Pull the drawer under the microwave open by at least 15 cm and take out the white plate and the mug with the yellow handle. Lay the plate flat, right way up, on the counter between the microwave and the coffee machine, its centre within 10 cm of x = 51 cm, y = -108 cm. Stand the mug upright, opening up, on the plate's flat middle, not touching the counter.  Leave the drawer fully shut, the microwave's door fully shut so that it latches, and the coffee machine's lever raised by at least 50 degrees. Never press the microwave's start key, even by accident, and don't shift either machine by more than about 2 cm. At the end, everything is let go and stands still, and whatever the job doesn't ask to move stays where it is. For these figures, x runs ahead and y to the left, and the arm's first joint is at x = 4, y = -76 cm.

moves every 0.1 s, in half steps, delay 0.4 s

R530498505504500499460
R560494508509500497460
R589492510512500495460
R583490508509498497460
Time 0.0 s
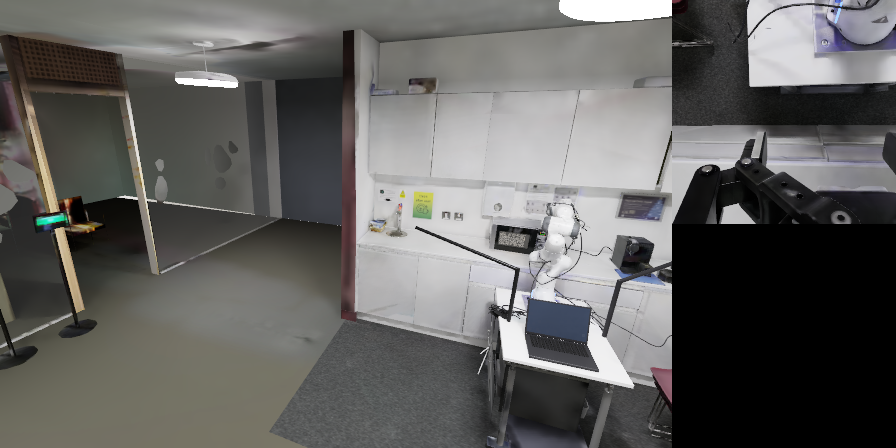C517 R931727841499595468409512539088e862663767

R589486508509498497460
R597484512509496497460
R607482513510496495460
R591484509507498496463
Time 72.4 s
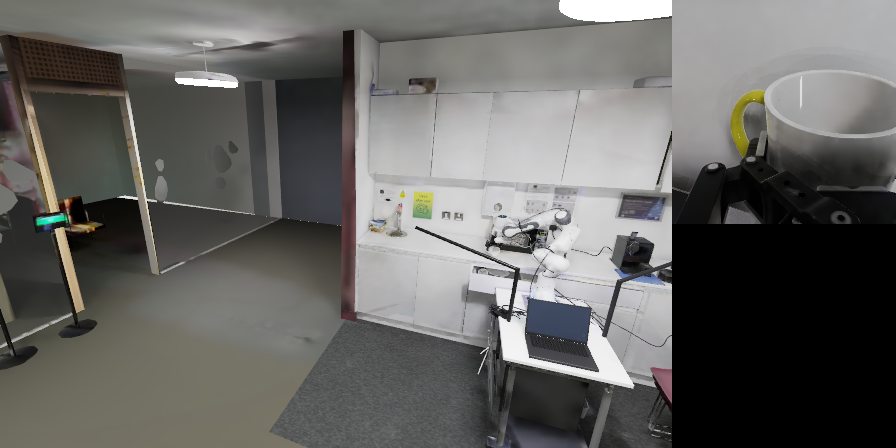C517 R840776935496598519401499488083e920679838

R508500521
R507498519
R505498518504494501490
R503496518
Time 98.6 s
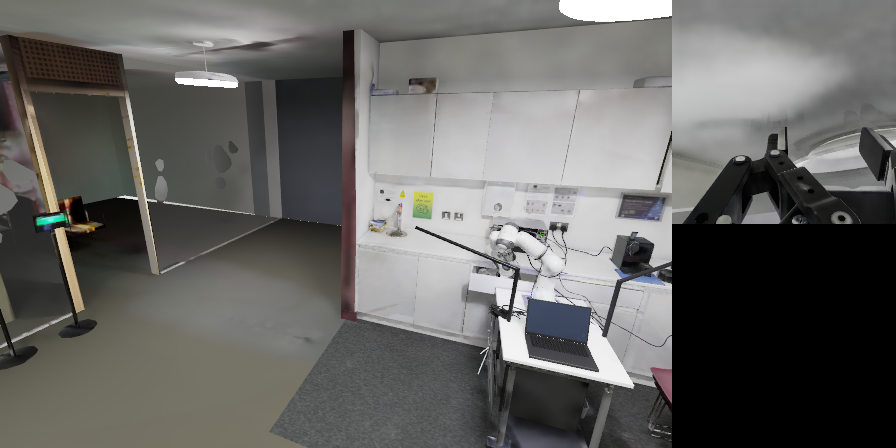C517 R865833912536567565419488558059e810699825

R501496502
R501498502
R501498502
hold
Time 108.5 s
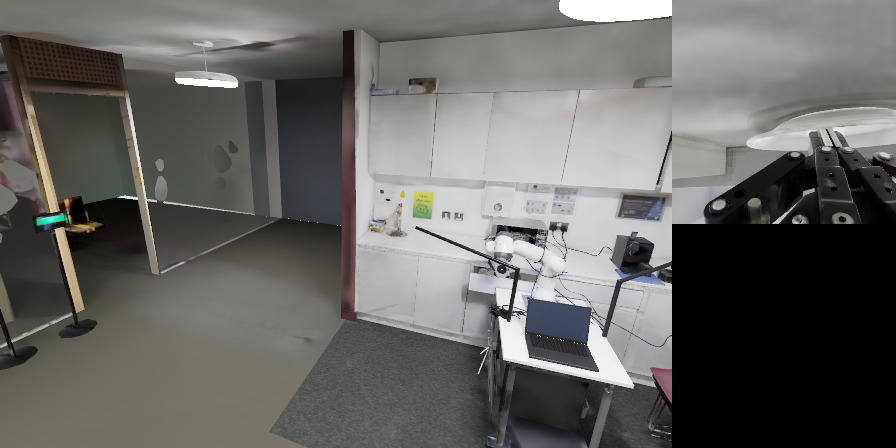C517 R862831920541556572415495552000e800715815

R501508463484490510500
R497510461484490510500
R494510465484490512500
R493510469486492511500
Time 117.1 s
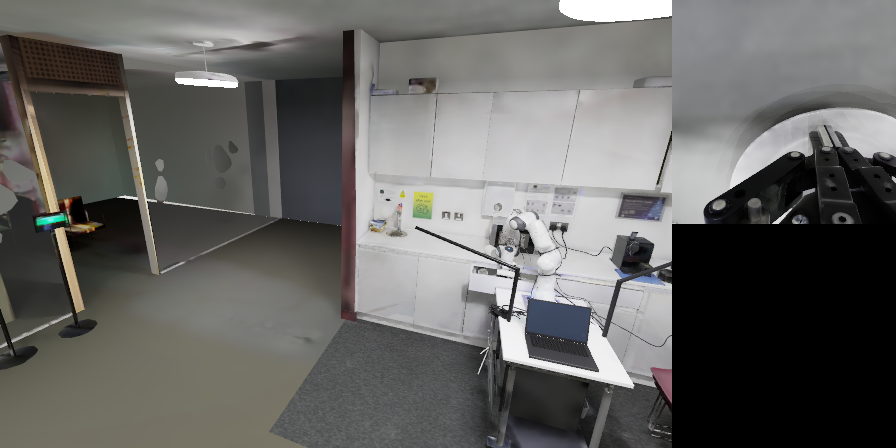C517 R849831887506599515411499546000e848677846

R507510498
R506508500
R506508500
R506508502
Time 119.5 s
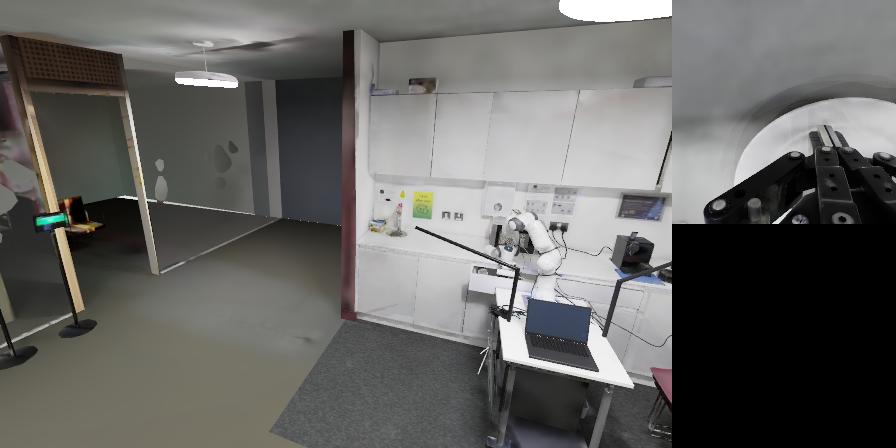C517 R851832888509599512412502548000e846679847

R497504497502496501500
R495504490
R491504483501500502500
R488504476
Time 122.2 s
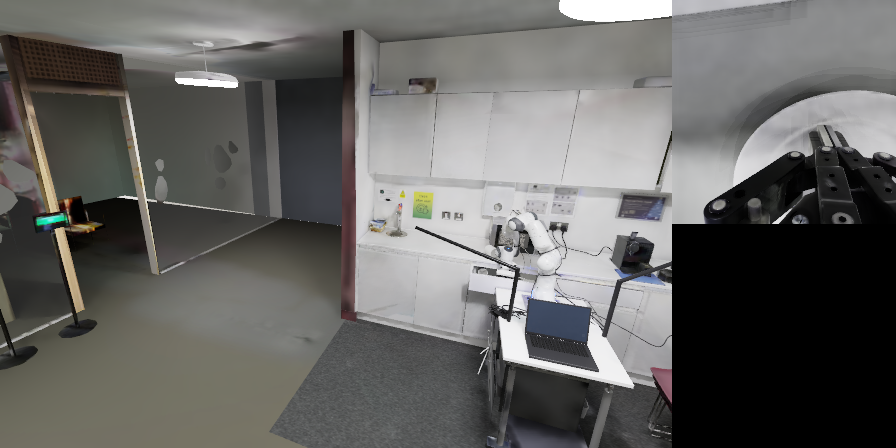C517 R850832885508599510413502549000e846679847

R488500476
R488500478
R489500480
R489500480
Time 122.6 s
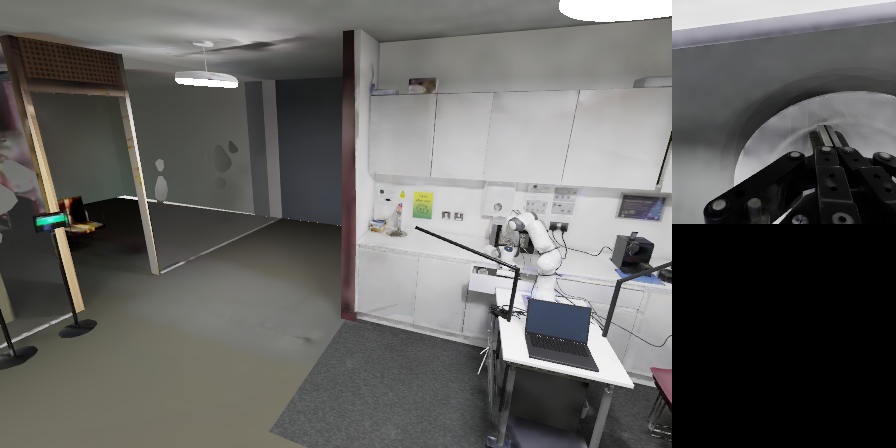C517 R850832884508599509413502549000e846678847

R489500480
R489500480
R489500480
R491488487
R493478494
R490446497502496501500
R487414502506494502500
R480384513510490501539
R470364518516488501539e503428384
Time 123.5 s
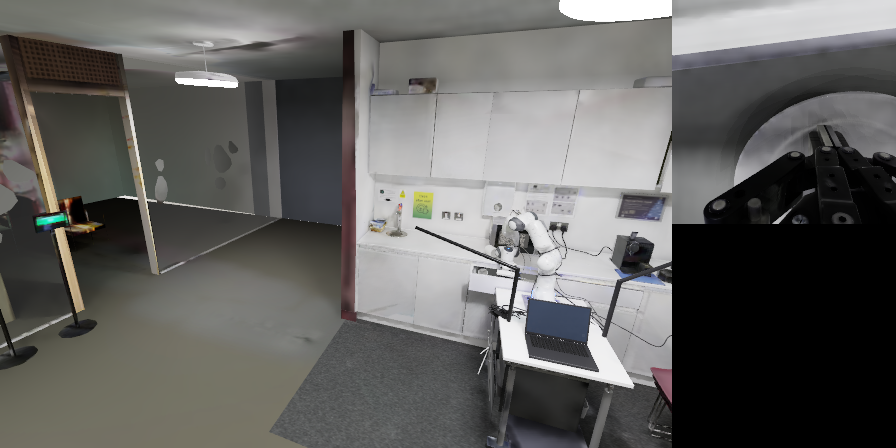C517 R850832883508599508413503549000e846678846

R465354521528488496537e492426353
R463352520538488492528
R459354517545488488519e462454305
R457354517550490486510e450476291
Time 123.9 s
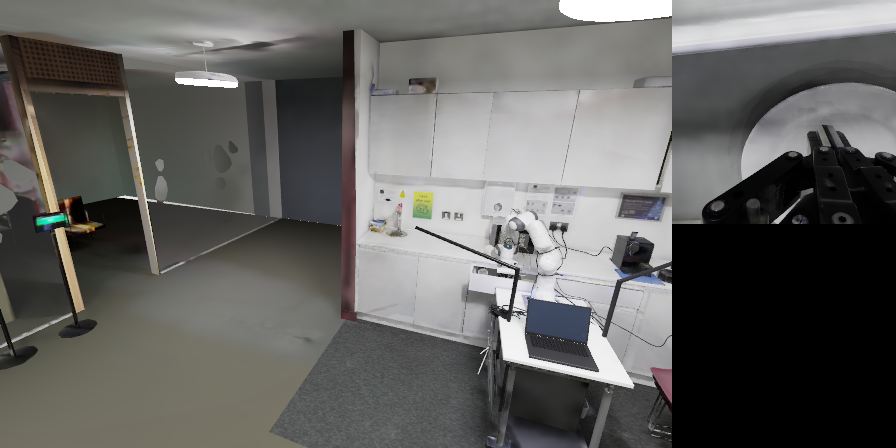C517 R849824883510599508412505548007e843675840

R459348519554490481500e439500277
R463340525559490478500e432526267
R466332531562490473500e423554262
R465330533565490471500e418582265
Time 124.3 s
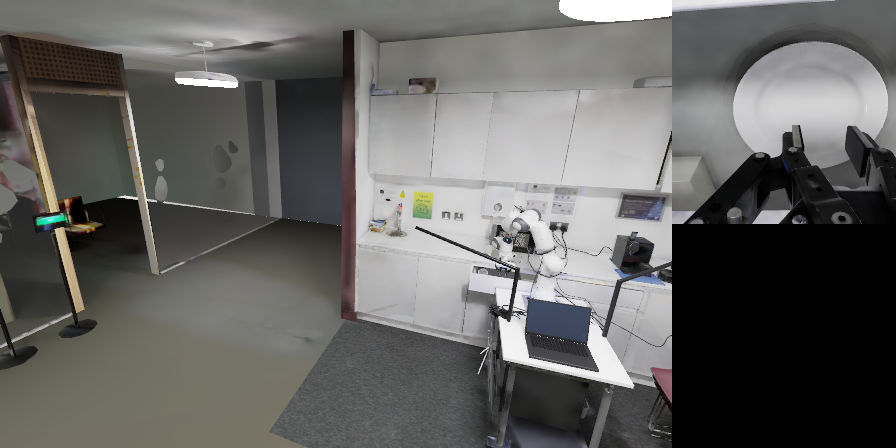C517 R846807887514596523410503544039e838669821

R476372524551494476500
R497426511532498483500
R521472506517504486500
R534498504504506493500
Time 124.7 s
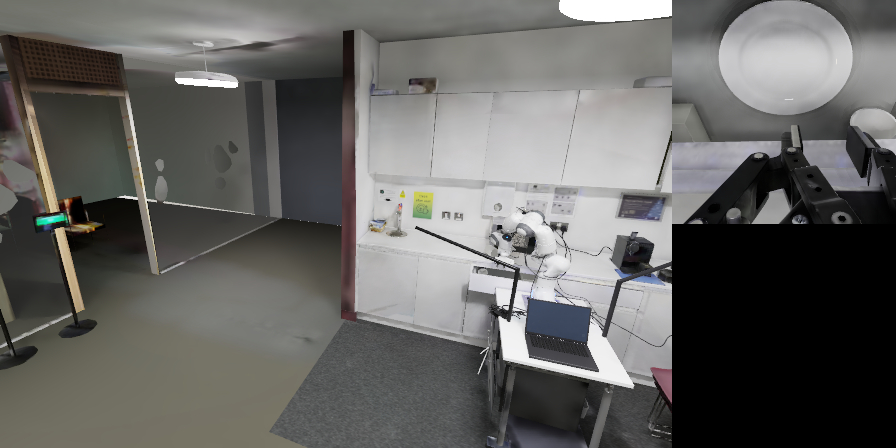C517 R840789891519588544408500540040e832669798

R534508500499506498500
R528512496496506501500
R520512497495504503500
R509510498
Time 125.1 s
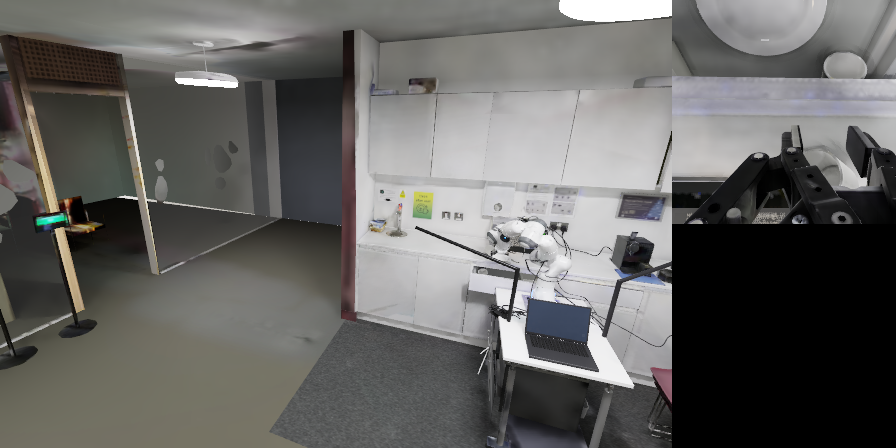C517 R834775893524575561407500536040e824678777

R499508498
R492506498
R492504500
R494502500
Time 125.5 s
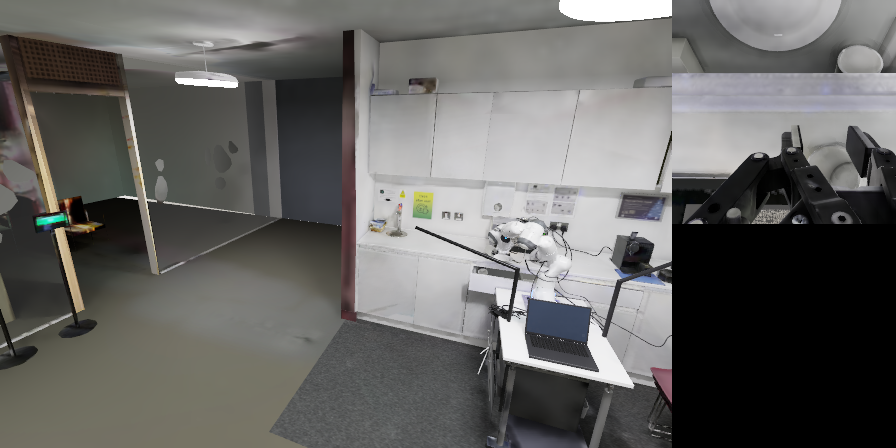C517 R839775893527575560408501540040e823679777

R496500501
R495498503
R497498503
R497498503
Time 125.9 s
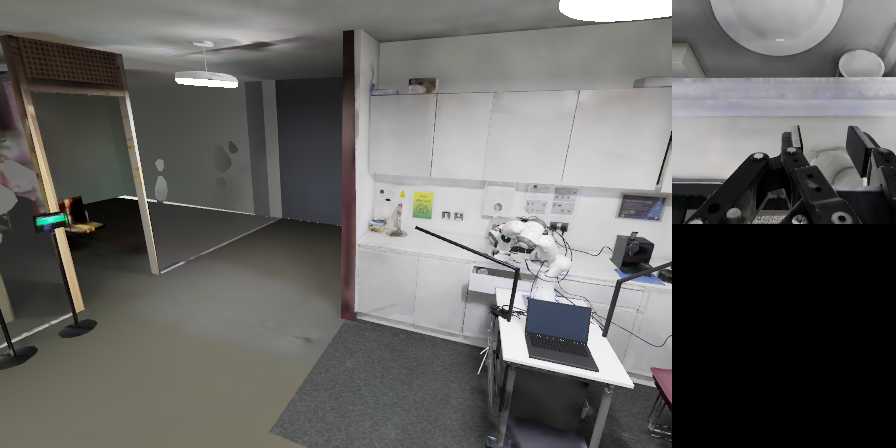C517 R839776893526576559408501540040e824678778

R497498503
R497498503
hold
hold
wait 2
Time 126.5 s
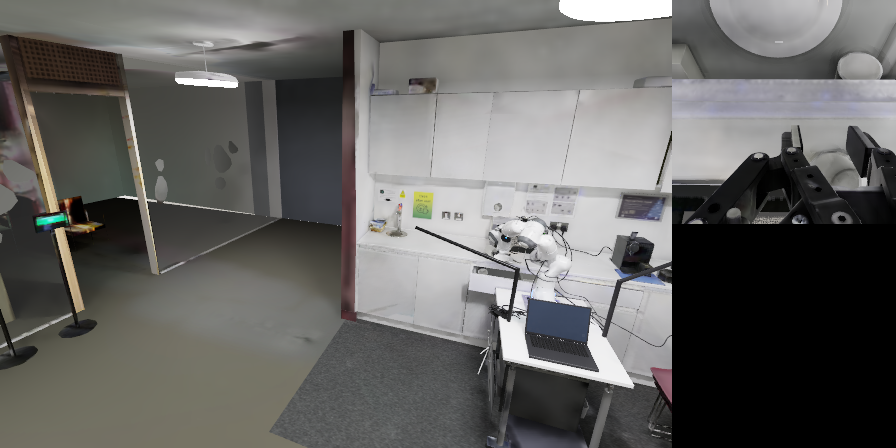C517 R838776893526577559408501539040e824678778

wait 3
R499498502e499502498
R491500502503504505500e501500498
R480502504506508514500e503498497
R467502507509514526500e506496495
R453502509514520536500e510494495
R444502513515528546500e514490494
R431502513517534555500e516488494
R423500514518538564500e522484496
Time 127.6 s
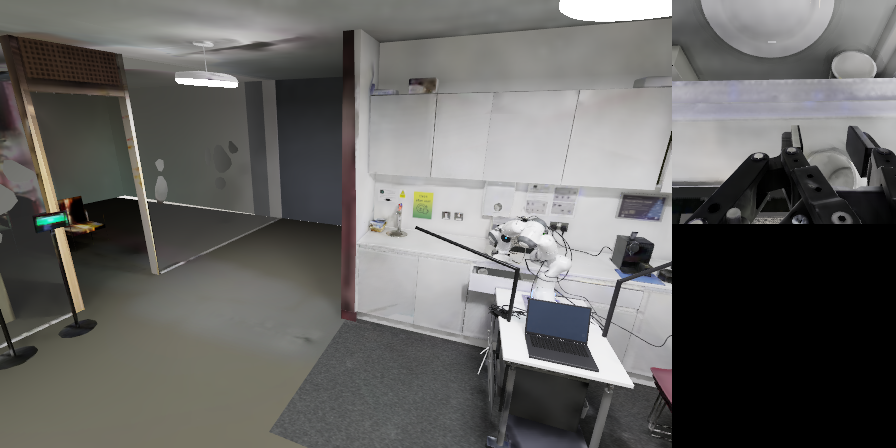C517 R836777893523576560408497540040e825678778

R416494517520544573500e526480495
R409488519519550583500e530476497
R406480522517554591500e534474498
R409472525517558597500e537472501
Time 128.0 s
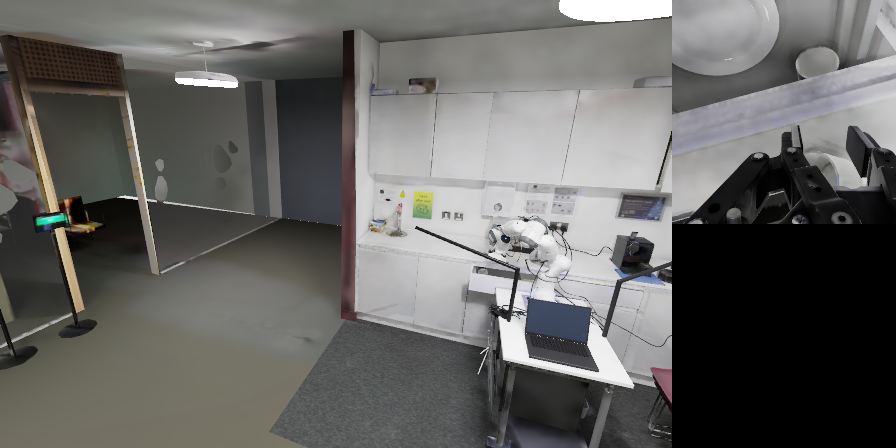C517 R827776896514575565418473550040e826677777

R416464529515564603500e539468503
R422458529512568608500e543468504
R430452531510572614500e542468506
R442446535509576617500e544468507
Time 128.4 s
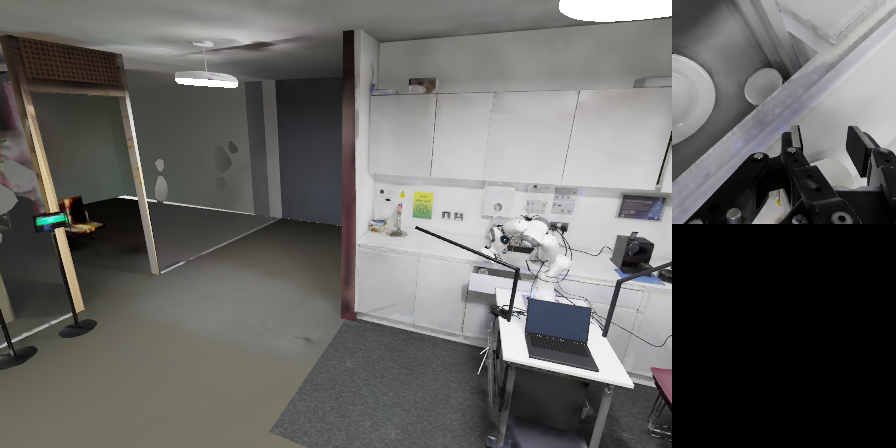C517 R812772901500569572450438560040e828675775

R454444534506580621500e546468507
R471444535503584624500e545468509
R488448534500586625500e547468512
R505456533500590627500e546468514
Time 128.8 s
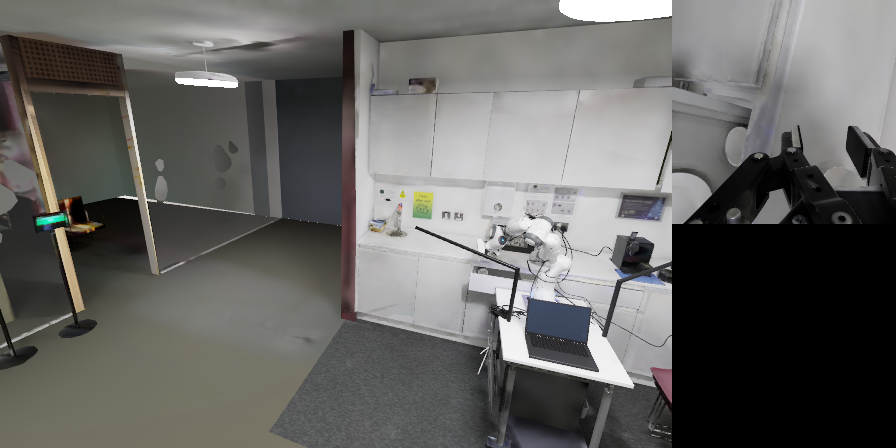C517 R799763907490559580511421560040e833672775

R519464529498592627500e547470516
R533476522496594626500e547470518
R544488515494596624500e547472518
R554504508493598621500e544472519
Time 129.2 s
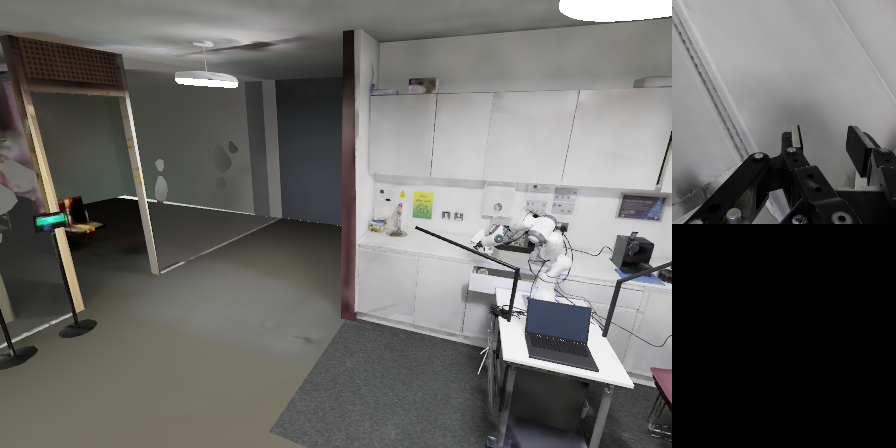C517 R794751914492548587576446537040e838669774

R561520499492600617500e544474521
R564534488492602612500e541476523
R563546477491604608500e539478522
R560558466491604602500e539478524
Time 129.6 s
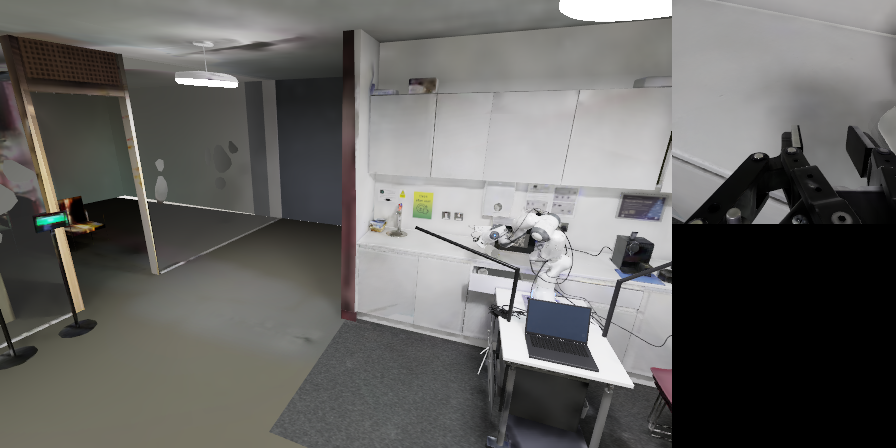C517 R800744919505546588600505492040e844666775

R556566454488604595500e537480524
R550574444486604588500e534482525
R544578436485604579500e530484524
R536578427485602573500e529486523
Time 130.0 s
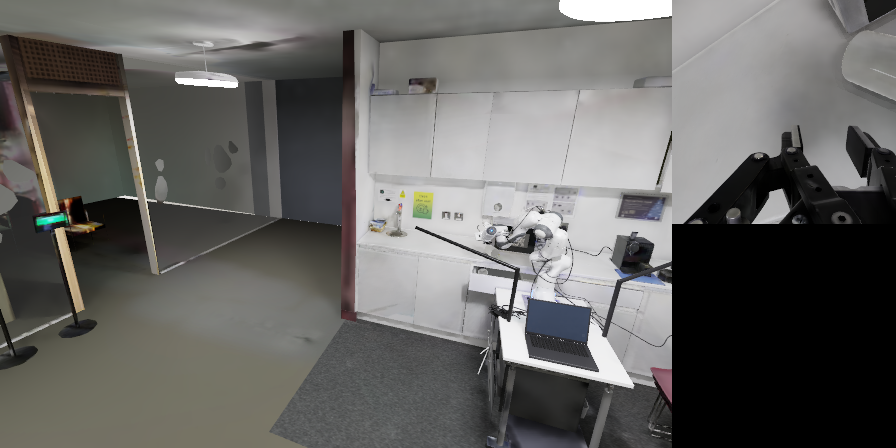C517 R811746919521557580565553446040e849663777

R525578422483598564500e527486523
R518574418483594556500e525488522
R511570416481590549500e523488521
R504564416481584542500e521490521
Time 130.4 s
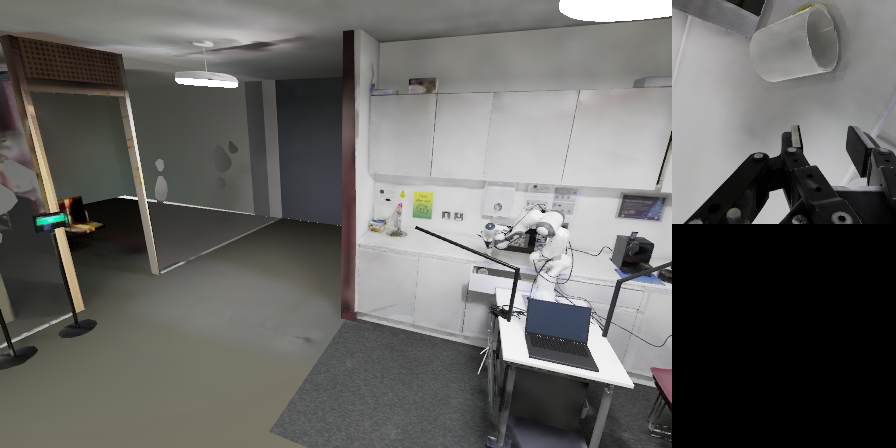C517 R819756912530573561502564423040e853661780

R497558418481578536500e517492520
R494550423481570530500e515492519
R492544429482564524500e512494516
R490536436484554518500e510494516
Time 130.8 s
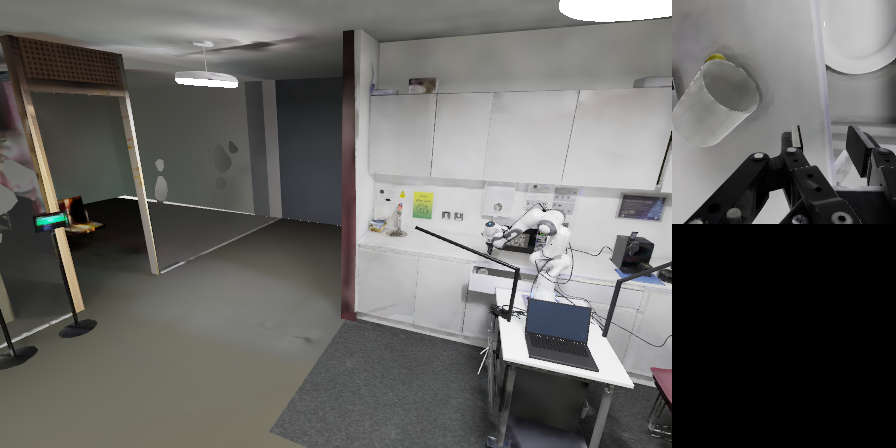C517 R823767900530587539450550429040e856659782

R491528447486546512500e509496513
R492520456489536509500e507496511
R493512469492526506500e506498508
R494506479495518503500e505498504
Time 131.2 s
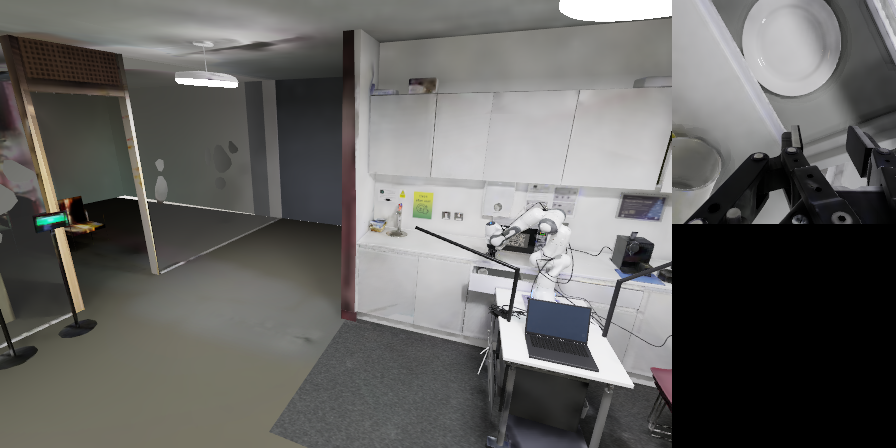C517 R822774890526594521422533447040e858658784

R496504486498512501500
R497502489498508499500
R498502491498506499500
R498500491499506498500
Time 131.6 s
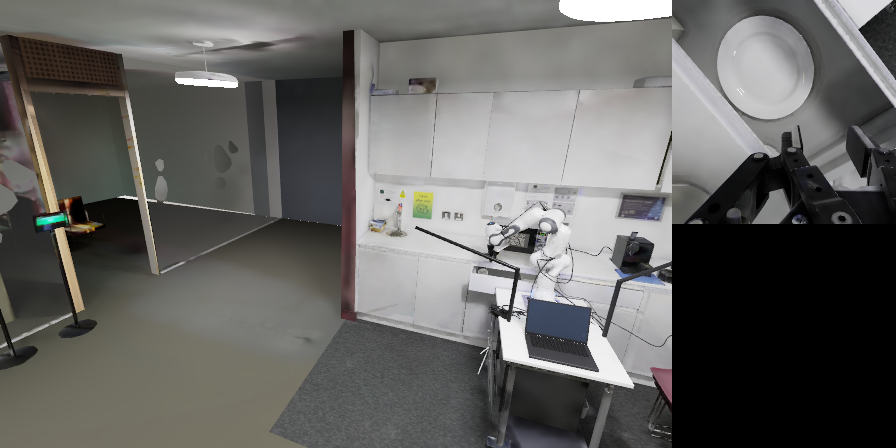C517 R821777885523597512413526458040e859658786

R498500493
R497500495
hold
hold
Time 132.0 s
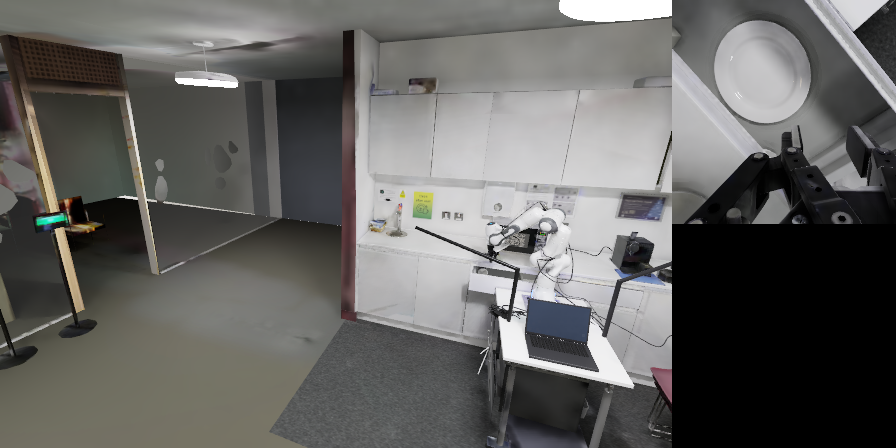C517 R821777884523597510412525460040e859658786

R499498504
R499498504
R499498504
hold
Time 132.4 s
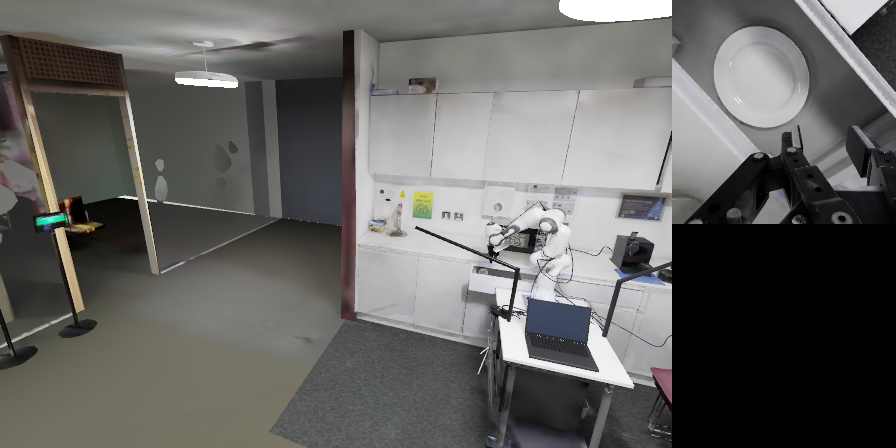C517 R821777883524597510411525462040e859658786

hold
hold
hold
Re477510479
